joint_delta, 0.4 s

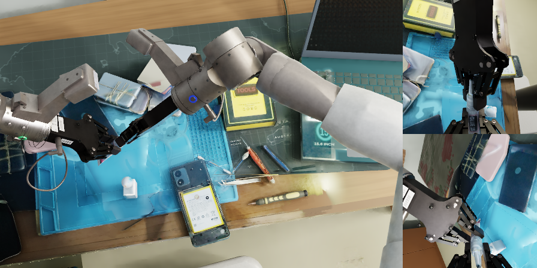R joints 75 36 -83 -79 127 59 0, 433 31 144, -13 80 -59, 38 -51 -77, 18. L joints -103 38 123 -81 -74 15 -58, 432 57 130, -19 -68 -70, -97 2 25, 15. Camera 136 -36 969, 31 -8 -95, -25 -97 0

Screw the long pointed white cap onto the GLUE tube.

R510499491501506501497495 L500498501501501501501485
